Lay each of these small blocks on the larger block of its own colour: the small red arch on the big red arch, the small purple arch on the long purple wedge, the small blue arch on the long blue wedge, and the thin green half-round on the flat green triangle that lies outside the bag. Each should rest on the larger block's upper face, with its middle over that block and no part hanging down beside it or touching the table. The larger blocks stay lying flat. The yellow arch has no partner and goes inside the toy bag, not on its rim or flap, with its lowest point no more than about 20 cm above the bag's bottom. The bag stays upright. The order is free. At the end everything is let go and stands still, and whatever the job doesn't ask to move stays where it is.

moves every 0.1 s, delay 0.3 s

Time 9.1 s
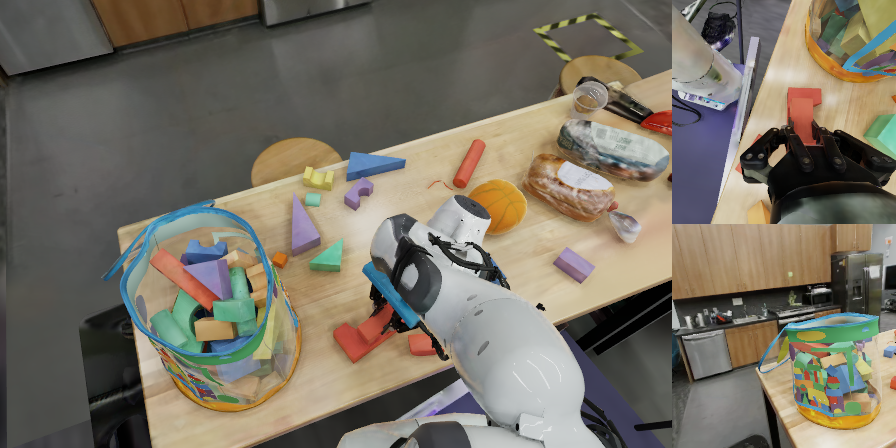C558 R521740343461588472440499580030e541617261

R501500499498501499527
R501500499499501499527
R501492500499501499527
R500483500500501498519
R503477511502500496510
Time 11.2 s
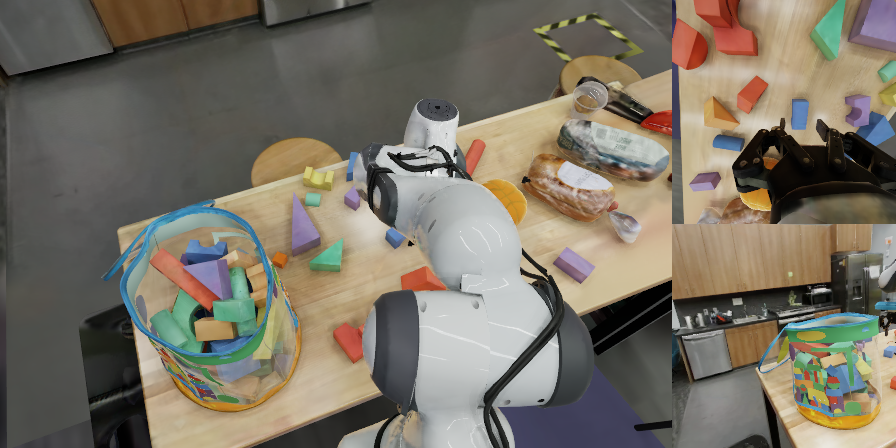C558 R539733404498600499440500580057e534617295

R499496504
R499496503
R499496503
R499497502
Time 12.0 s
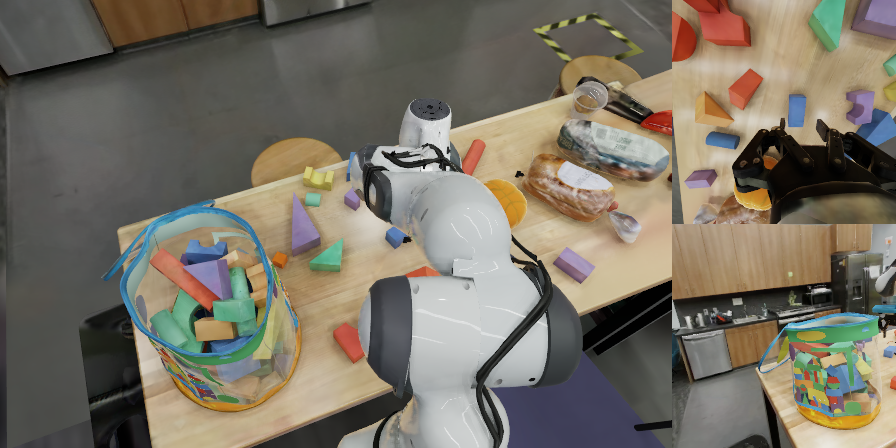C558 R539735406501600500440501580057e533618298

hold
hold
hold
hold
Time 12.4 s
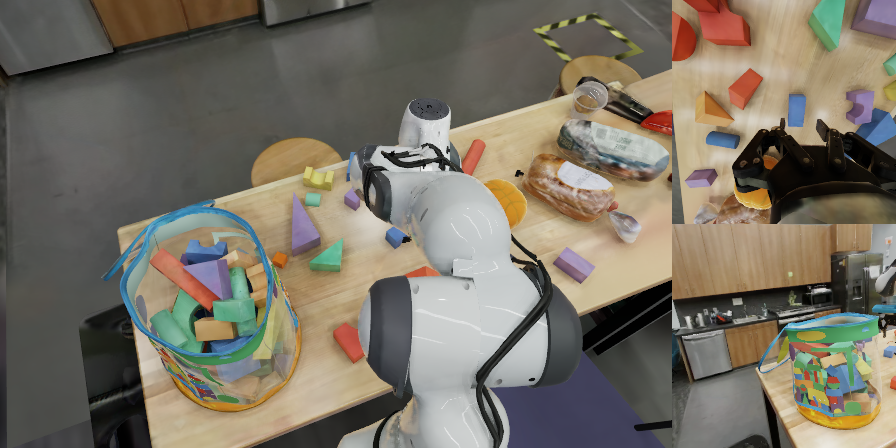C558 R539734406501600500440501580057e533618298

hold
R500506499500500500508
R500513499500499501508
R500529499500499501505
R500543499
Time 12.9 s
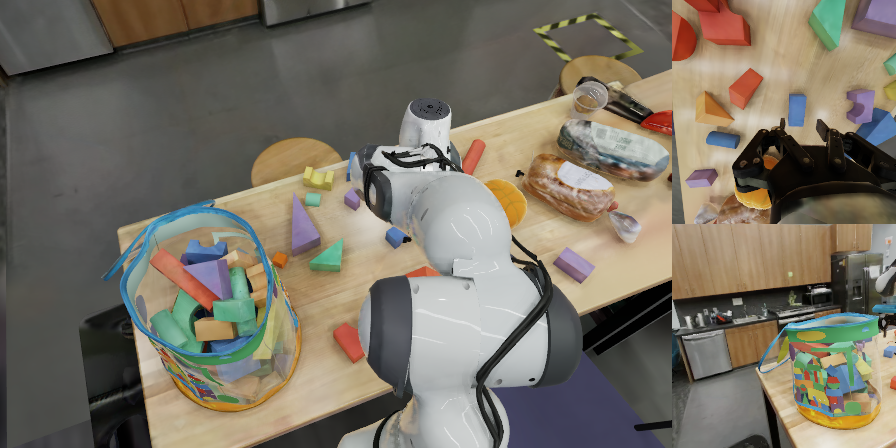C558 R540734406501600500440501580058e533618299

R499549499
R498549500
R498538501
R498528501
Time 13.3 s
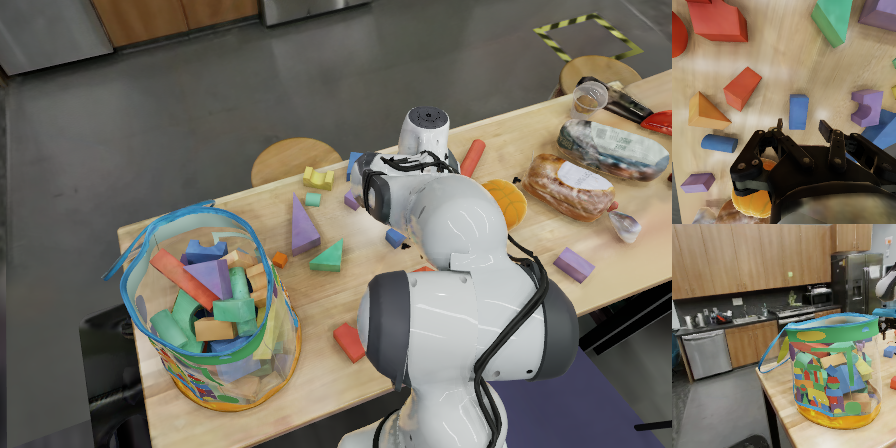C558 R540742406502600500440501580065e533619302

R498516501
R498508500
R497504500
R497503500
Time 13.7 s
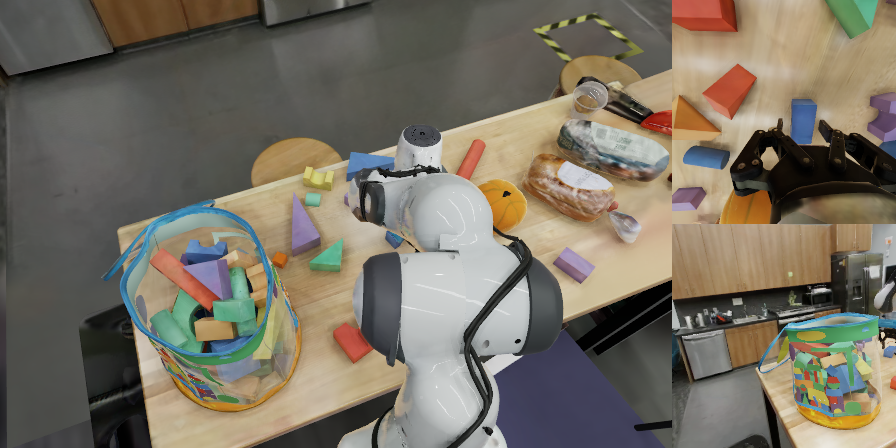C558 R540752406502600500440502580065e532621307

R497503500
R497503500
R498503500
R500503499
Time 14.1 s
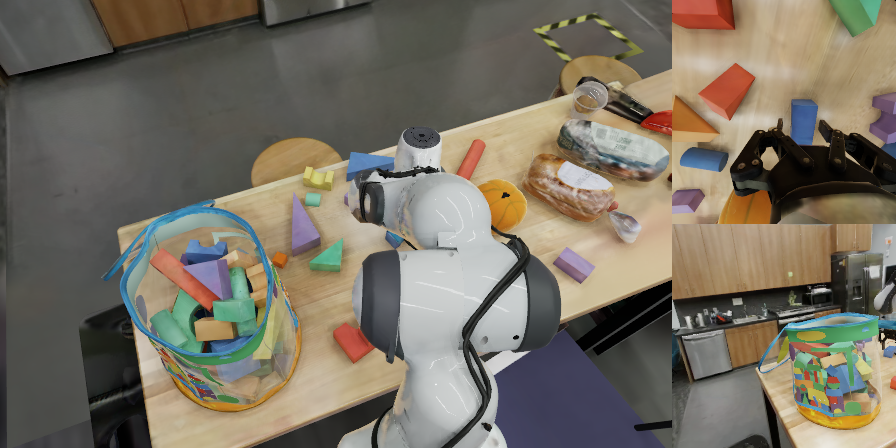C558 R540752406502600500440501580065e532622308

R500502499
hold
hold
hold
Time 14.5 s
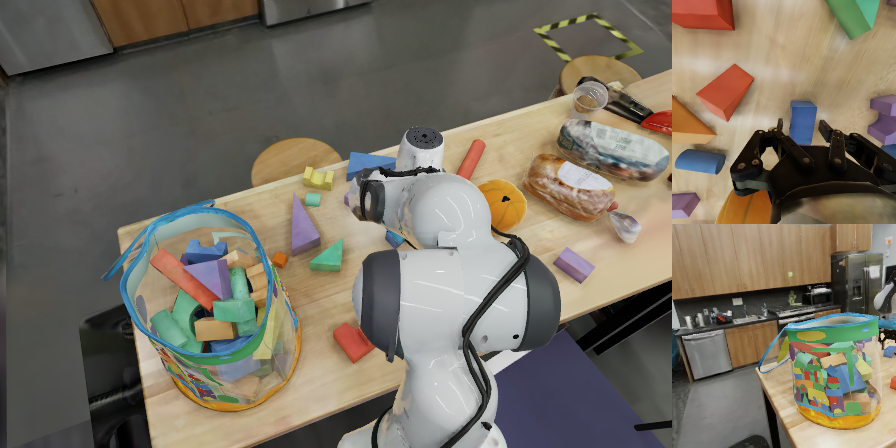C558 R539753406500600500439500579065e532622308

hold
R500500500500500500460
R500500500500500500460
R500499500500500500460
R500499500500500500460
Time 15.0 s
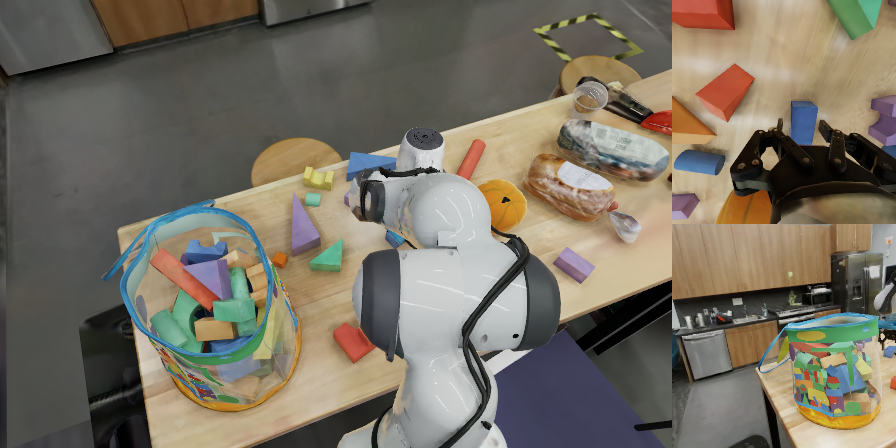C558 R539753406500600500439500579061e532622308

R500499500500500500460
R500499500500500500467
R500490500500500500469
R500480500500500500469
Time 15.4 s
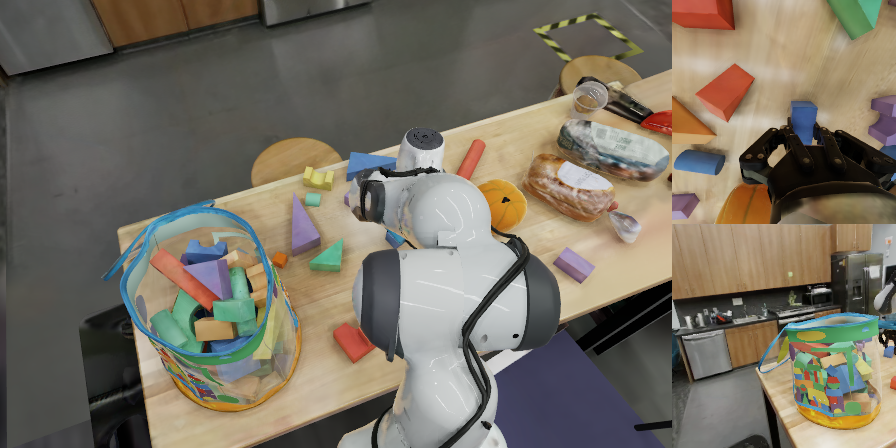C558 R539753406500600500439500579031e532622308

R499460504500503500469
R497442506499505500490
R491439520499511499490
R485443534499515499490
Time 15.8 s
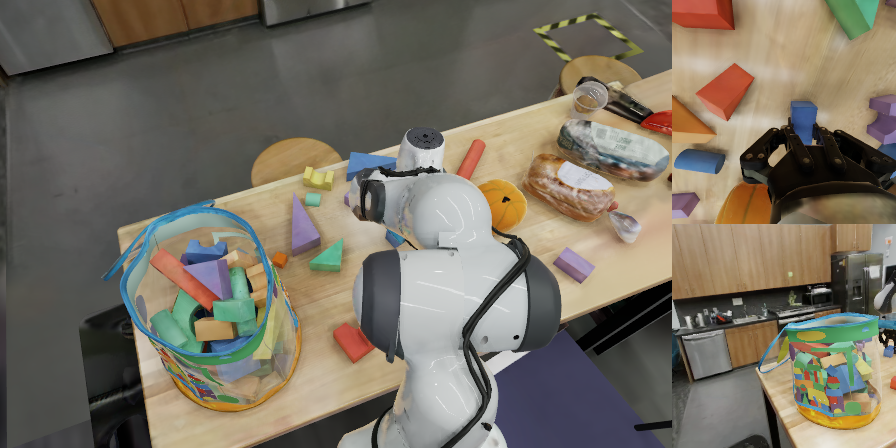C558 R539751407499600501439499579031e532621307

R477459554498521498490
R472474570497525498490
R467485582496529498490
R464493590495531499490
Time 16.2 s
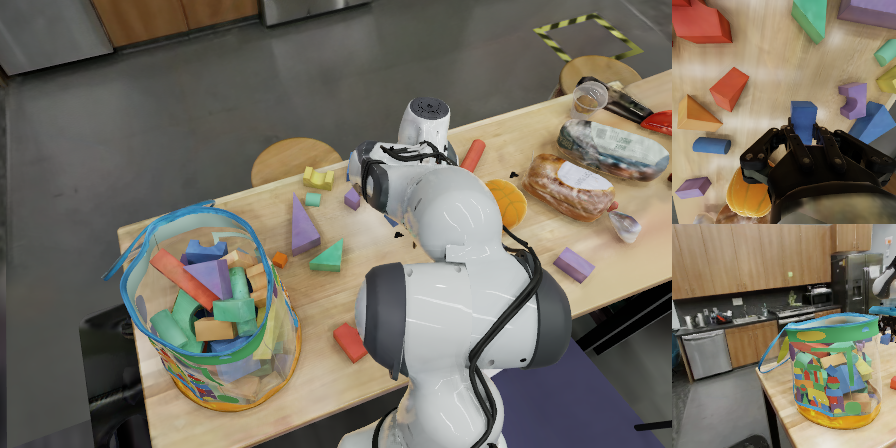C558 R536733415498600503448496585031e532621306

R463499590495530499490
R464502589496528498490
R470513574496522498490
R476522560497518498490
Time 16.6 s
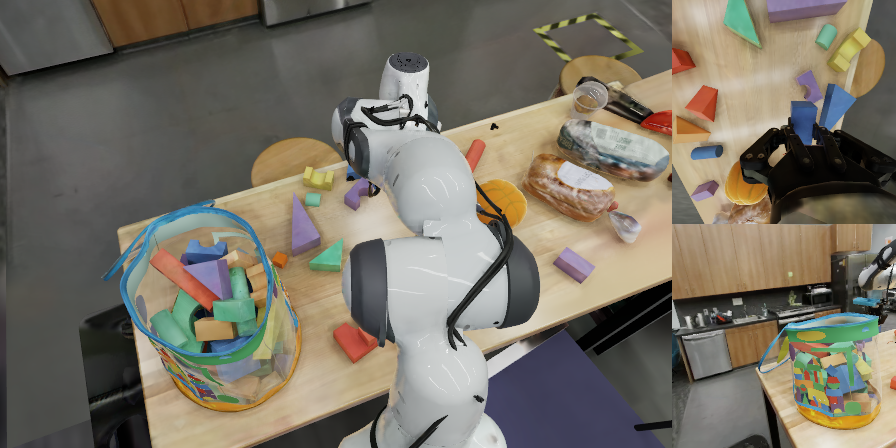C558 R526728437498600503473497596031e528628319

R485531539497512498490
R492535523497509498490
R496530512497506498490
R498523507498505499490
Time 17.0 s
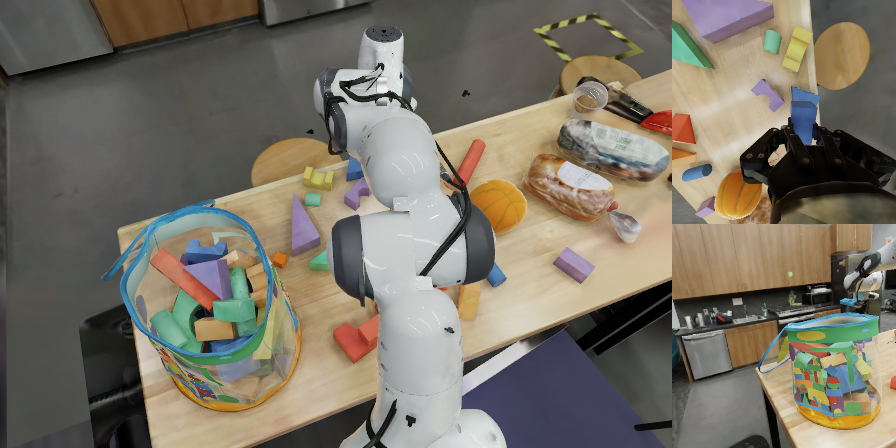C558 R519733455498600502490498599031e524640335

R498514506499504499490
R499509505500504499490
R499504505500504499490
R499501505500504499490
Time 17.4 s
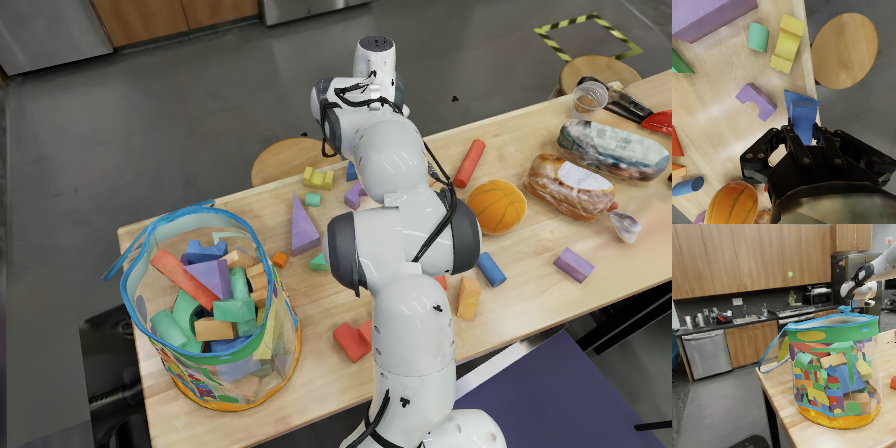C558 R518742457499600499491501600031e523647340

R499500505500504499490
R499499505501504499490
R500499504500504499490
R500500504500504499490
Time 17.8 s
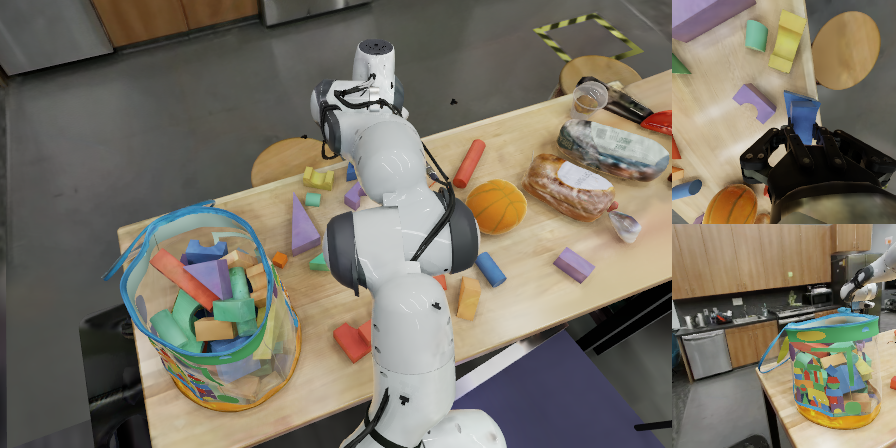C558 R518743457499600499492501600031e522647341

R500500503500503499490
R500500502
hold
hold
hold
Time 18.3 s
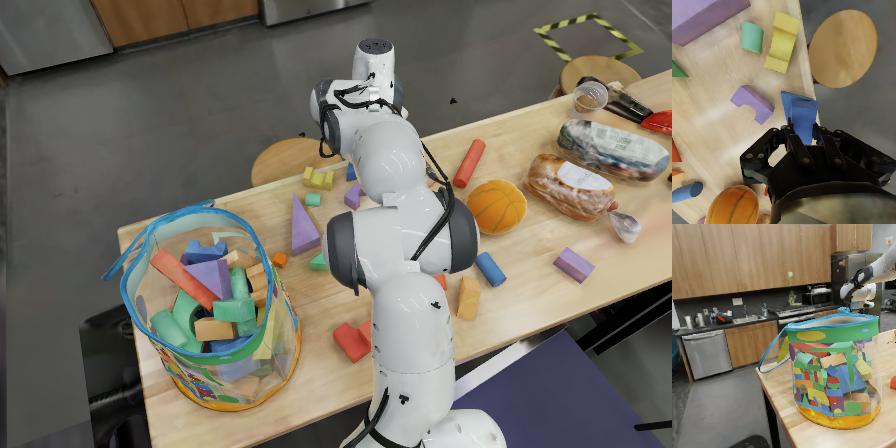C558 R518743458499600500495500600031e522648341

R500499498
R500499498
R500500498
hold
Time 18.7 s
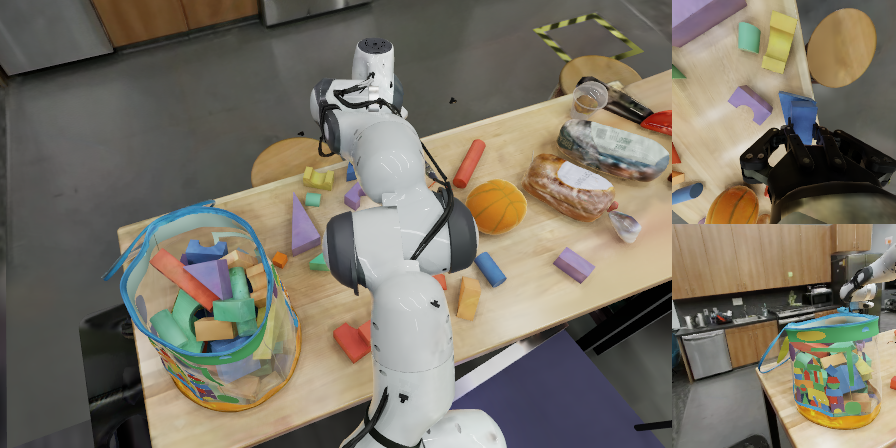C558 R518743458499600500495500600031e522648341

hold
hold
hold
R501500500500500500526
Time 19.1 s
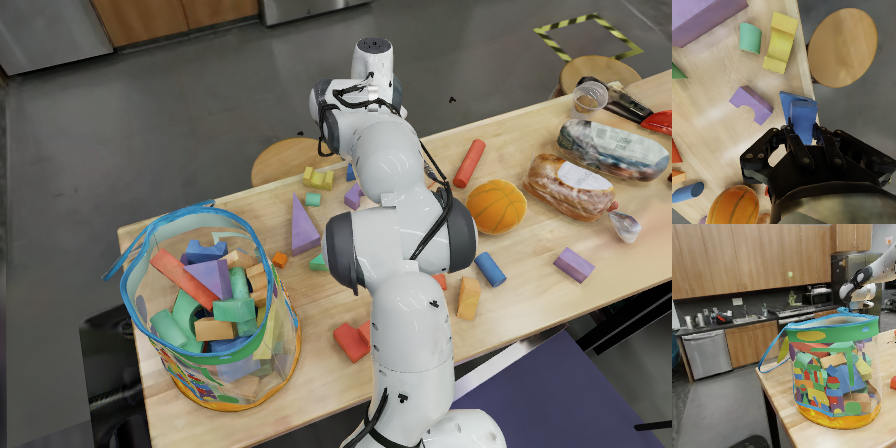C558 R517743458500600500495500600031e522648341

R501500500500500500526
R500492500500500500526
R500484500500500500519
R501472496500496500509
R502463492499492501500
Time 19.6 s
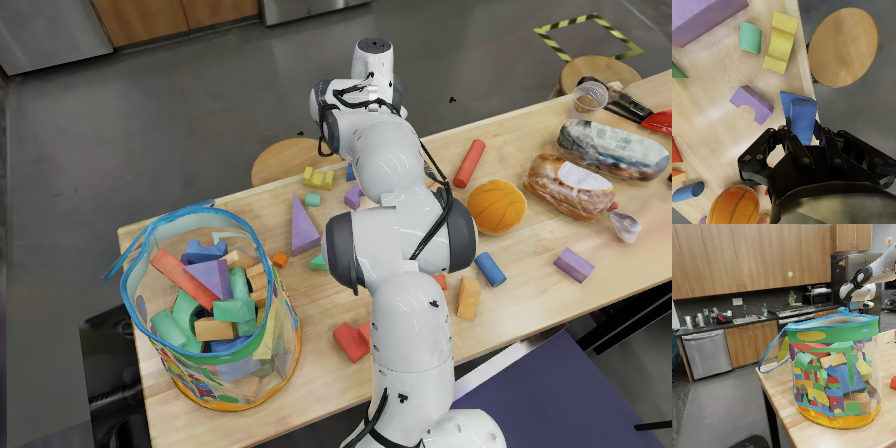C558 R518743458500600499495501600048e522648341

R503465479497481502500
R504469468496471504500
R502479458496461507500
R499487450495455509500
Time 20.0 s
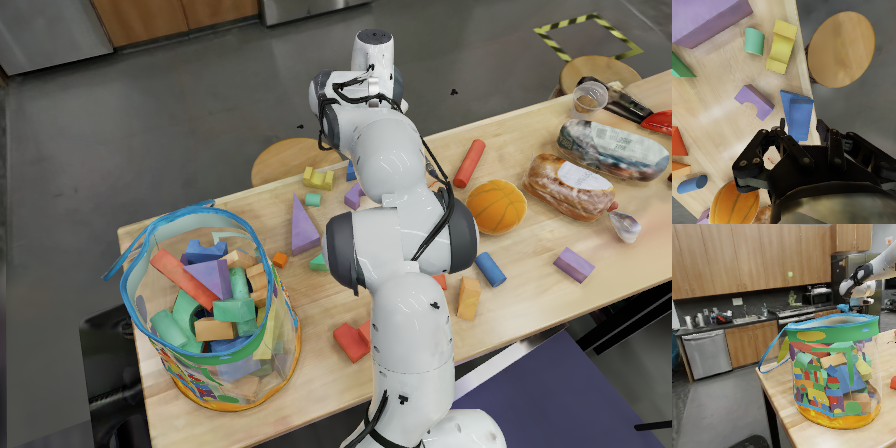C558 R517736457499600498490502599057e523646340

R494493445495453510500
R489496443496453511500
R483501447497460511500
R480505451498467510500
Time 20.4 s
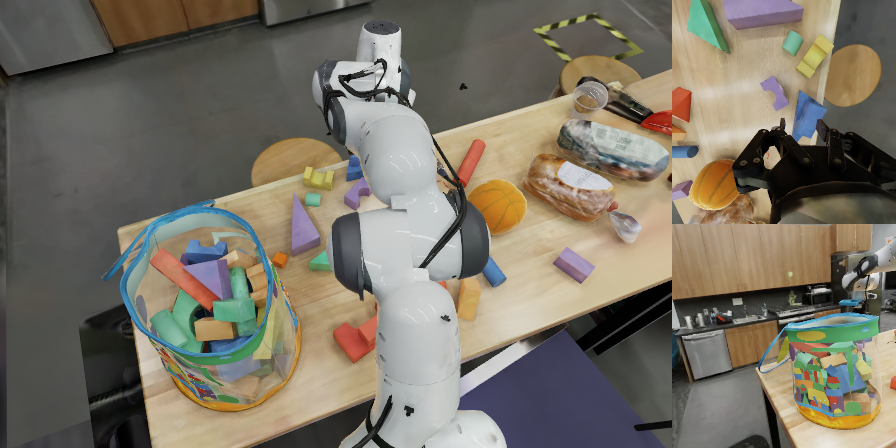C558 R518731448496600492453505588057e525641335

R483509462499478508500
R487512472500487506500
R492508483502493505500
R495504490503496504500
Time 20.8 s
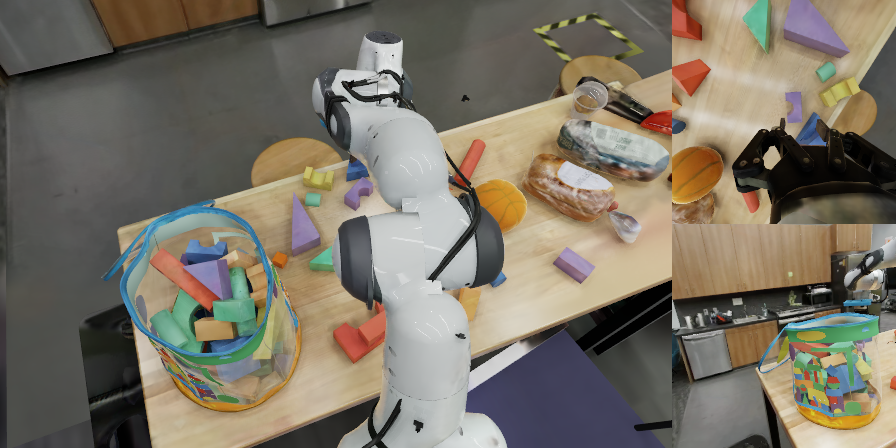C558 R514733436493599485426505567057e526636331

R496500493503497504500
R496497494503497504500
R496497495503497504500
R496497495503498504500
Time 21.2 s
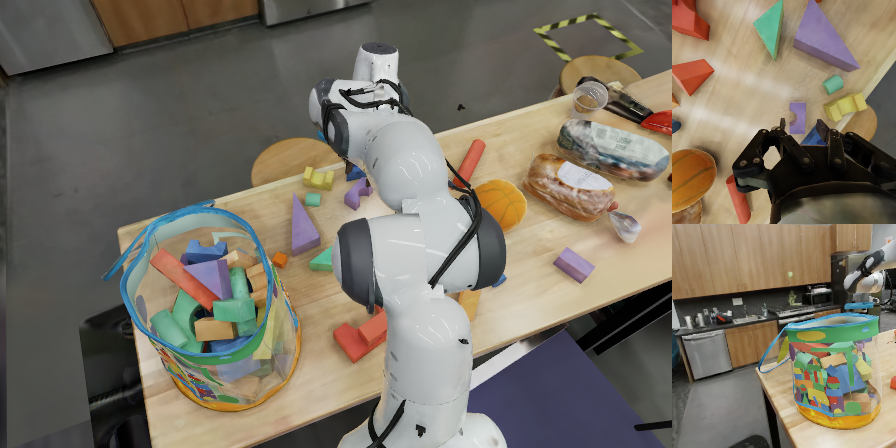C558 R513736433492598484423505564057e526635329

R497498494502498503500
R499499494
R499501496
R499502498
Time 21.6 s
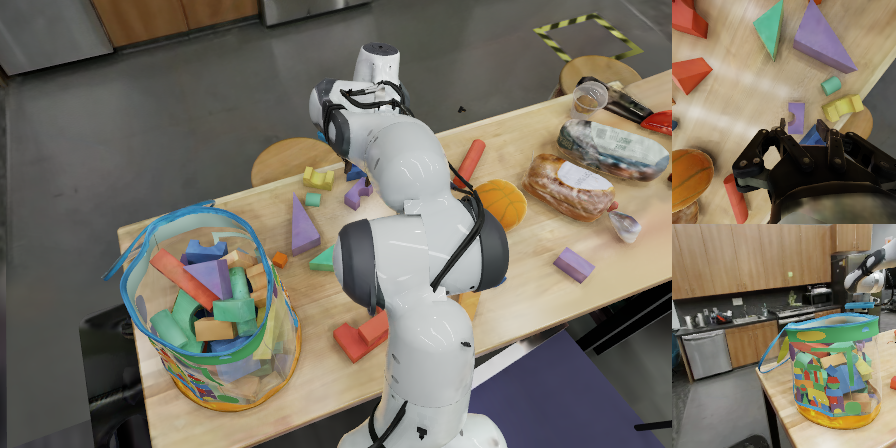C558 R512735433491599485422502563057e527634328

R499502500
R500502501
R500501502
R500500502
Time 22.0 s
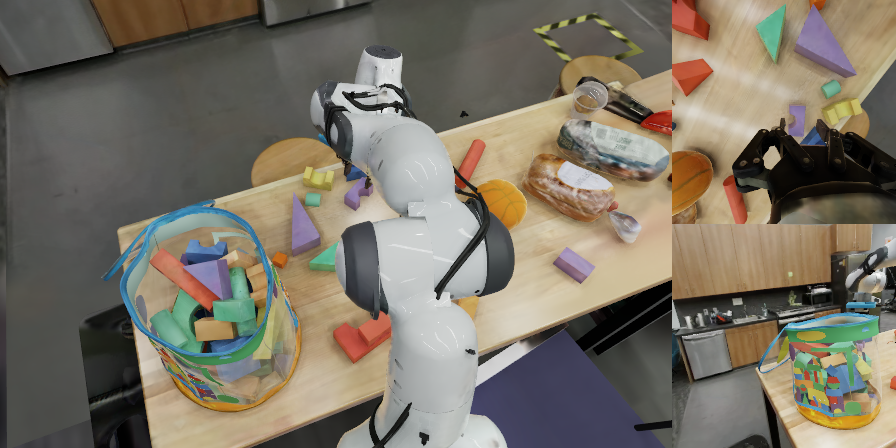C558 R512735432489598486422500562057e527632327

R500500502
R500500502
R500500502
R500500502
R500500502
R500500502
R500500502
R500500502
R500501502
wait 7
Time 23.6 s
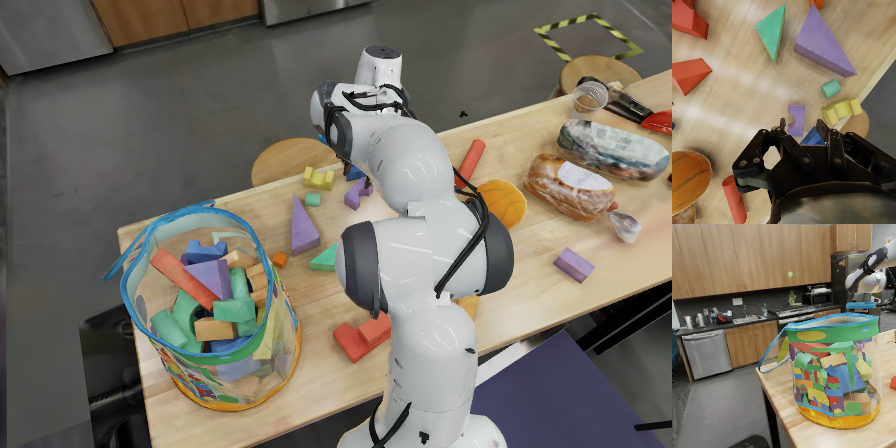C558 R512735432490598486422500562057e527633327

hold
R500506498500501500509
R499512497500501500509
R498527495500501500506
R496541494
R495546492
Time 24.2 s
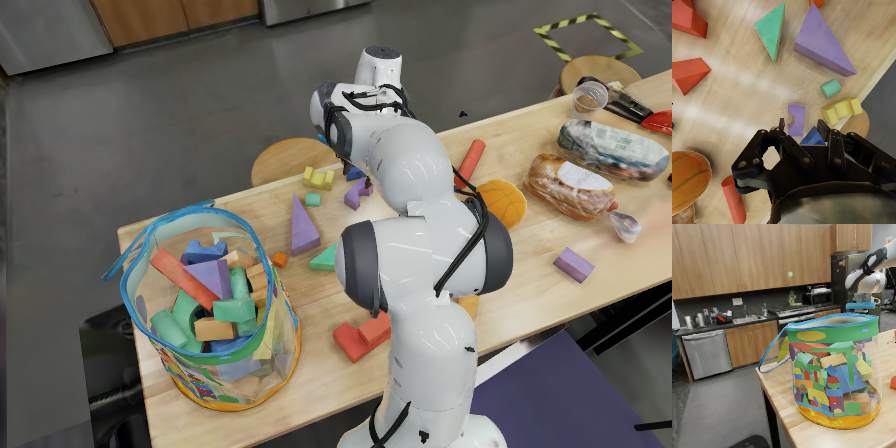C558 R512736432490598486422501562066e527633328

R493546492
R493534492
R494523494
R495511495
